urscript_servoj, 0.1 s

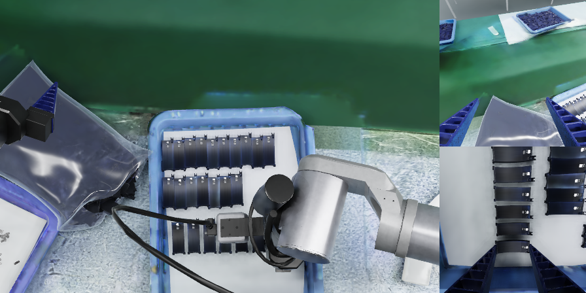R joints -55 -36 73 -101 -54 73 -108, 280 -56 30, -2 17 -99, 100 8 0, 51. L joints -4 28 24 -126 48 73 102, 445 309 265, 80 -24 -55, -28 -96 1, 103. Camera 134 24 1156, 25 1 -97, 5 -100 0
servoj([-0.9586, -0.6307, 1.2679, -1.7574, -0.9385, 1.2743, -1.8848]) # right
rq_move(130) # right
servoj([-0.0700, 0.4938, 0.4118, -2.2042, 0.8383, 1.2786, 1.7815]) # left
rq_move(0) # left

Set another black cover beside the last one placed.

servoj([-1.0047, -0.6290, 1.2314, -1.6840, -1.0028, 1.2741, -1.9562]) # right
rq_move(145) # right
